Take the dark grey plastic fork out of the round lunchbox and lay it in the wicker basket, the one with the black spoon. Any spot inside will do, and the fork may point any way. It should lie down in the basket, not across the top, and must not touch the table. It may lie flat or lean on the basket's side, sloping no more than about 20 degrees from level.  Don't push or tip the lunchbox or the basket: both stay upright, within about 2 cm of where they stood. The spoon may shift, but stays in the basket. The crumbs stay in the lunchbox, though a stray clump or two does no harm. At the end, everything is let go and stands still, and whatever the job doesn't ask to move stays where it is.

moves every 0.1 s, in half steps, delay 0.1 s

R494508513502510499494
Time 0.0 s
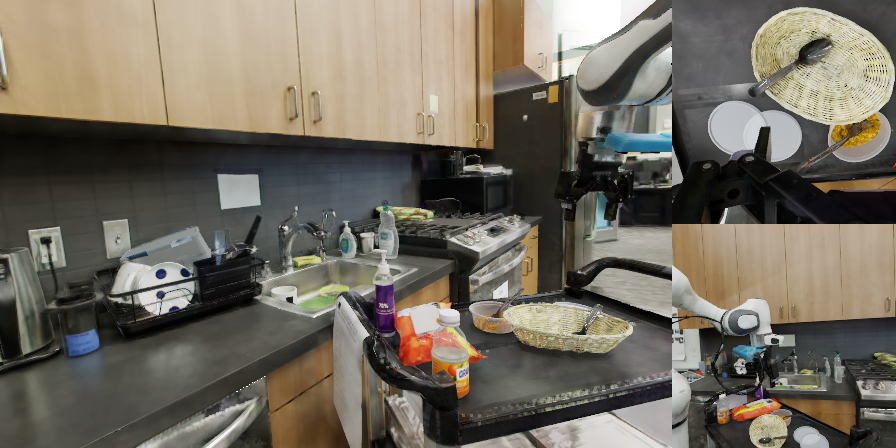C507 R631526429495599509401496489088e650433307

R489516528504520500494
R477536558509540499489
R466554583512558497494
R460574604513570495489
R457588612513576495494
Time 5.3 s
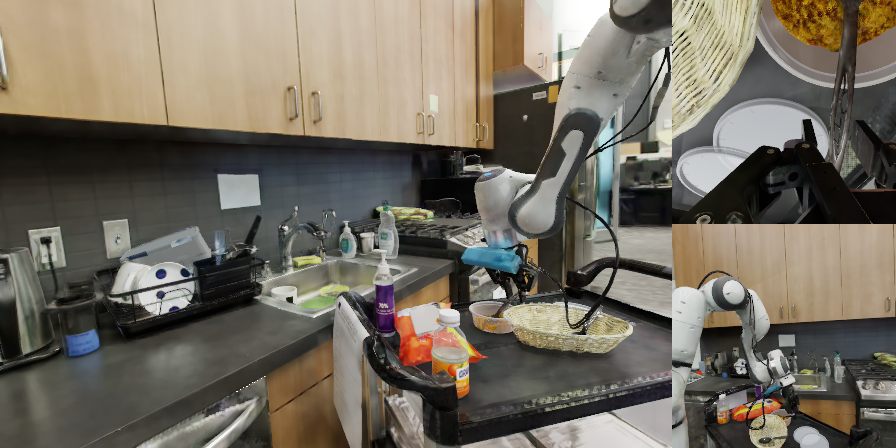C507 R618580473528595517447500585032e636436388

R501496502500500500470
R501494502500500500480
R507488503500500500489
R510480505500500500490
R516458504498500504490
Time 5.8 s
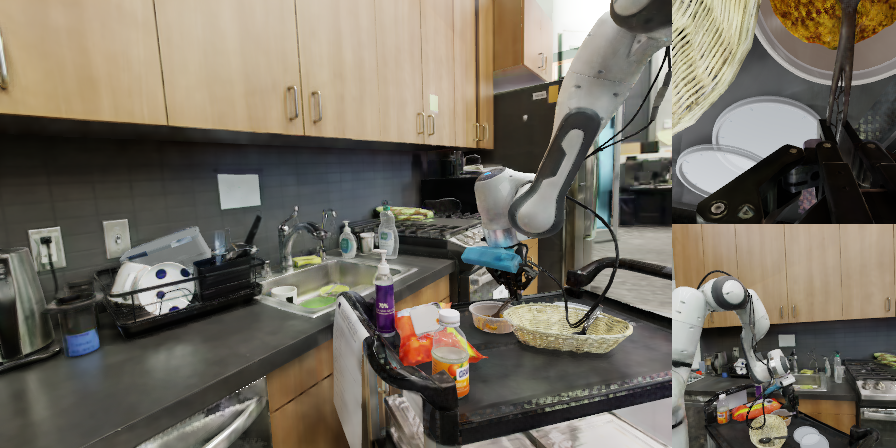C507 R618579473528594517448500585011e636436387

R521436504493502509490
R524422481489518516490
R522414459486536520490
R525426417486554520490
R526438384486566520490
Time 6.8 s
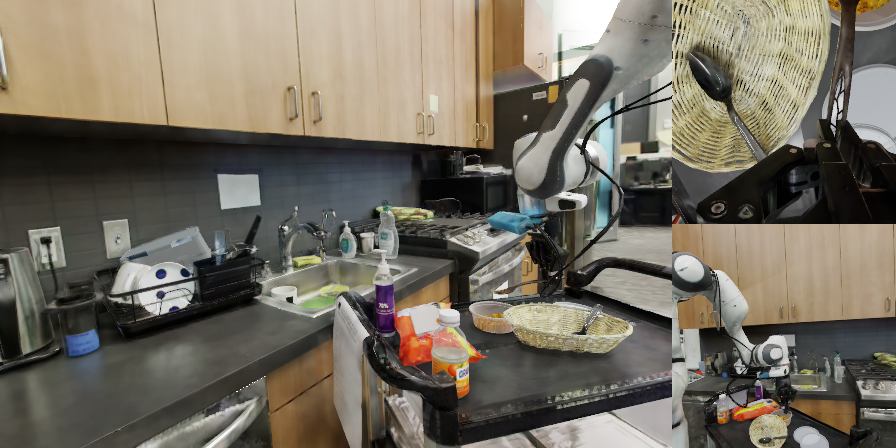C507 R628564449514599499505500600011e635425359

R552516334500564500490
R542512372502550499490
R532510406504538500490
R519502446504524500490
R509498476503514501490
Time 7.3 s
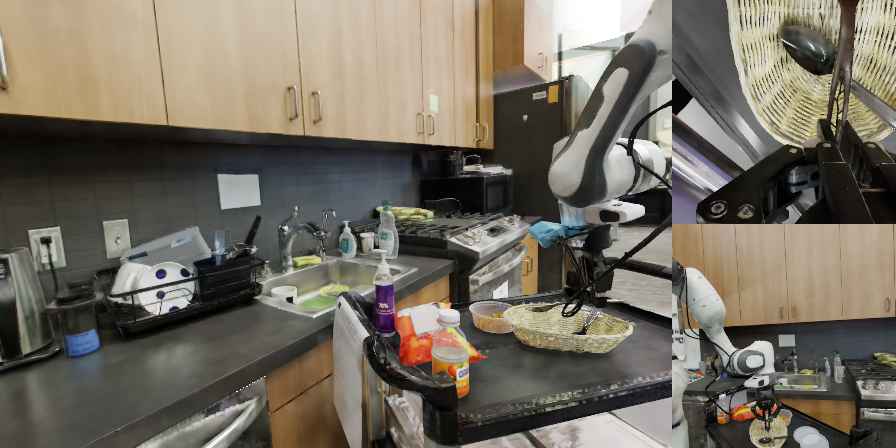C507 R636567423514599493537501593011e632424341

R502496492503506501490
R498496501
R497496502
R495498503
R497498502
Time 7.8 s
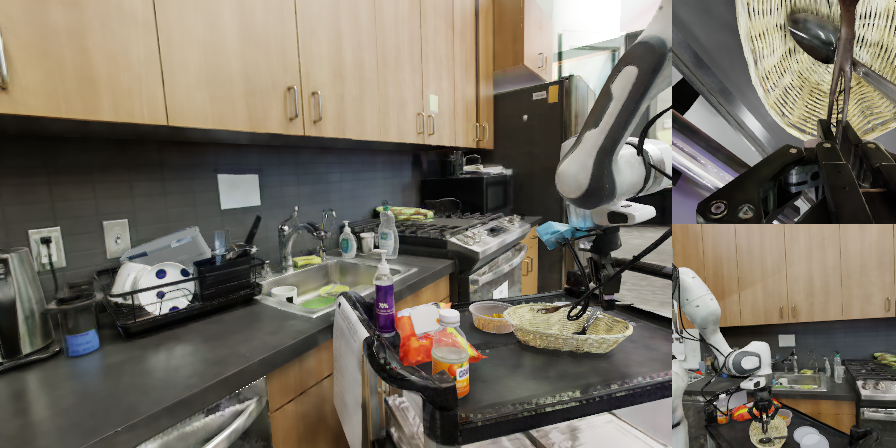C507 R637567421514599494541500591011e631424337

R497498502
hold
hold
hold
hold
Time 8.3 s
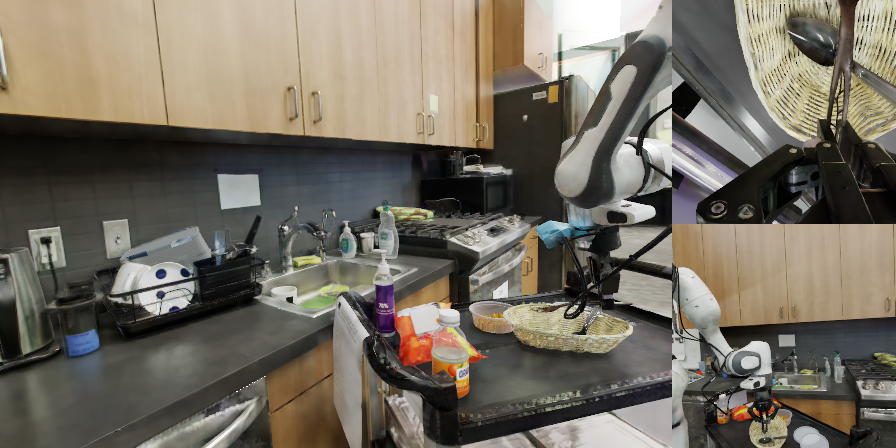C507 R637567421513599494542500591011e631424337

hold
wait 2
R493506509
R483512515
R481536516
R483562515
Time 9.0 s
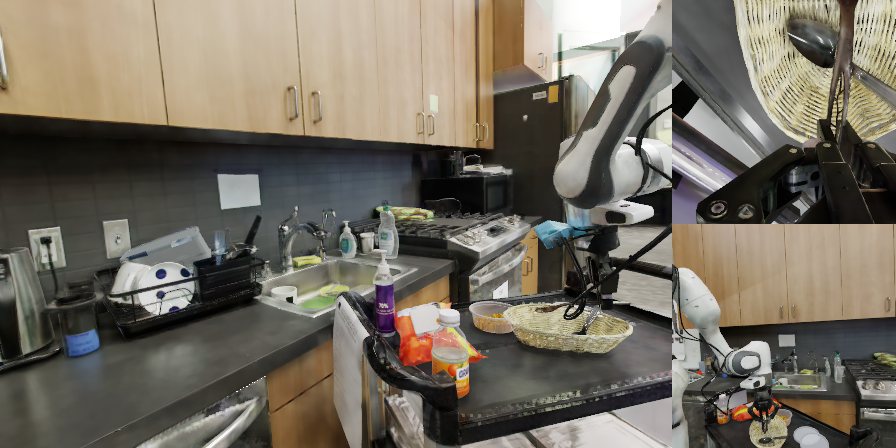C507 R636567421514599495540499591011e631424338

R487574510
R491578505497504502490
R492566502497504502490
R491554505
R491536505
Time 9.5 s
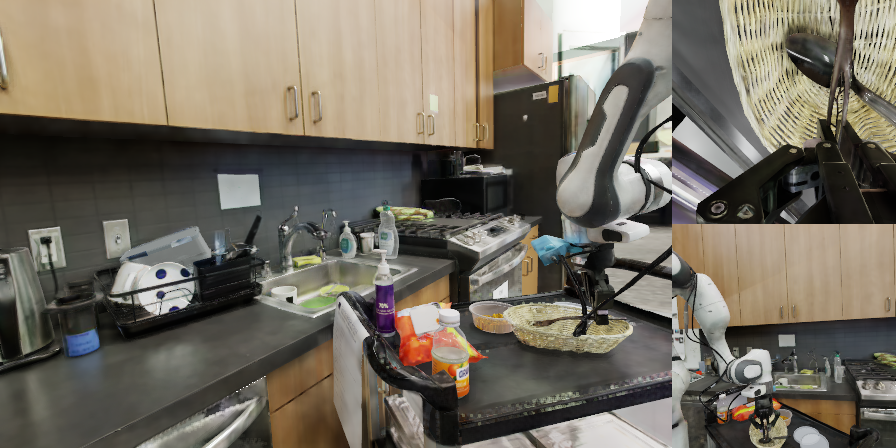C507 R635576422513599495540499592011e632424349

R491524508
R491516508
R492512507
R494512506
R494512506
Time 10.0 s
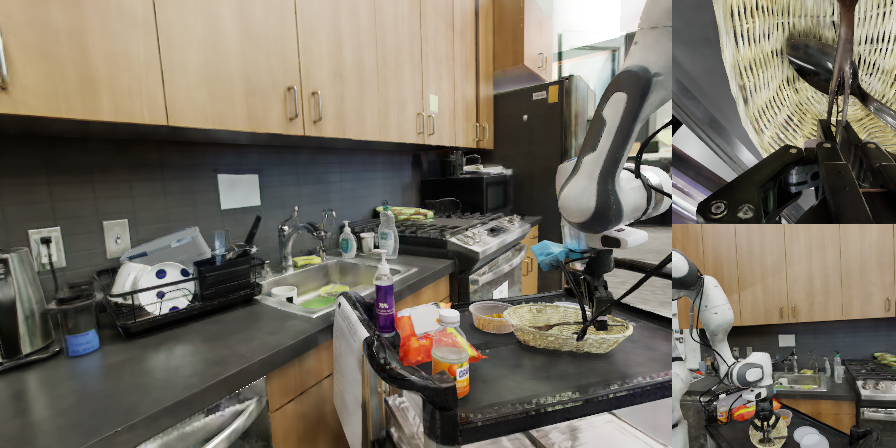C507 R635579422513599495541499591011e633424354

R495512503
R495510503
R498506501
hold
hold
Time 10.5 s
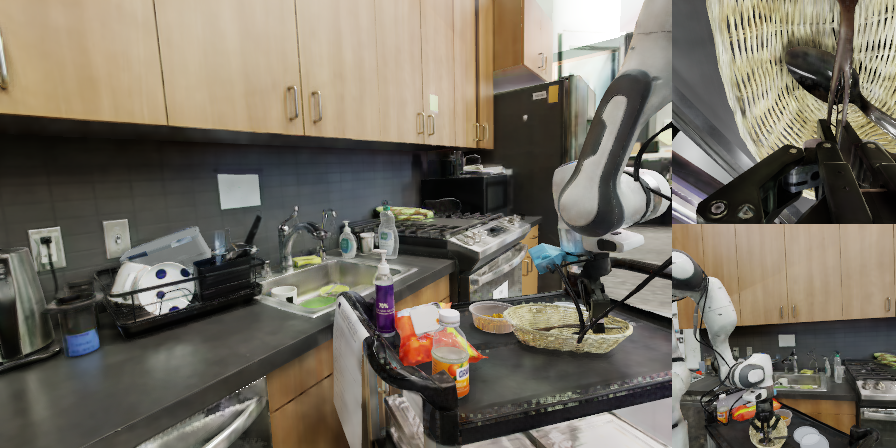C507 R634580423513599494541500591011e634425356

hold
R502496499
R502496499
R502496499
R502496499
R502496499
R502496499
R502496499
R502496499500500500514
R502496499500500500514
R502482499499500498514
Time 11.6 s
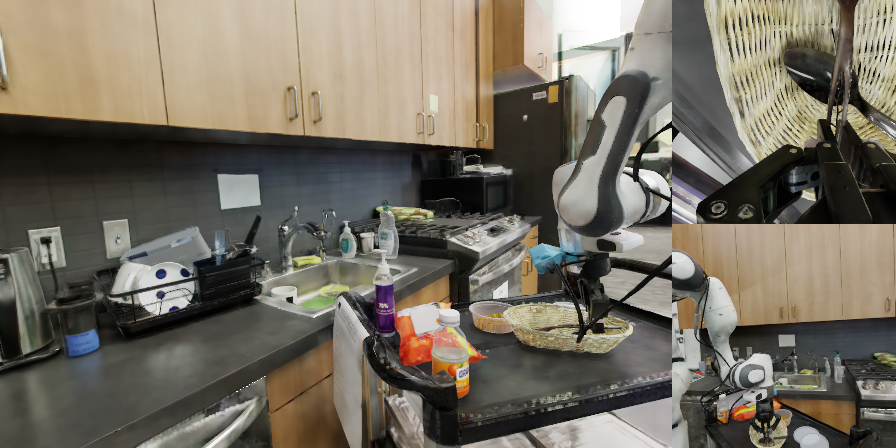C507 R634580423513599494541500591015e634425356

R501470497
R498432497497500499540
R493400497498498501540
R487364501498496501540
R482342501500496500540
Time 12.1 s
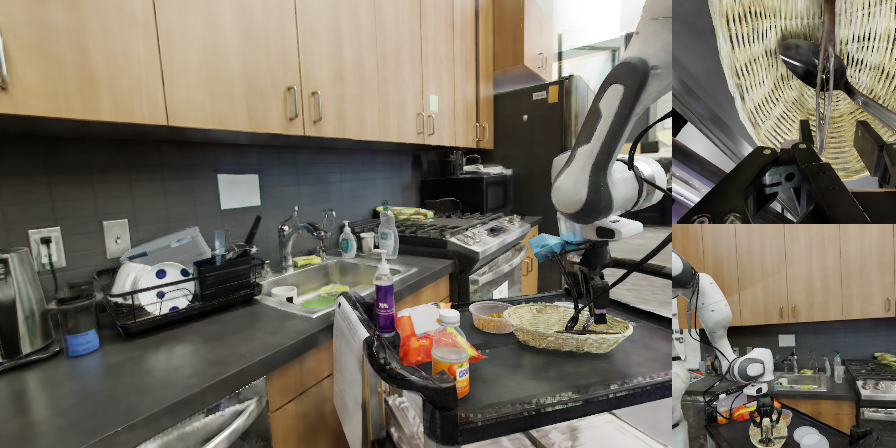C507 R635572424513599494543500590042e632424347

R480360498501496502540
R480386493500496504533
R484434489499496505523
R486470488496498505514
R487492489494498506500
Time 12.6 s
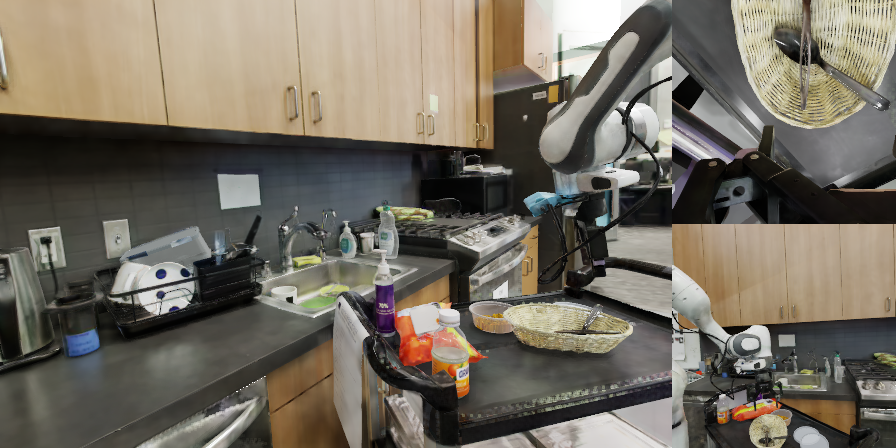C507 R633550425516599497542496591086e629426325

R488502491492498507500
R488504491492498507500
R486504492492498507500
R488502496494498506500
R490500499
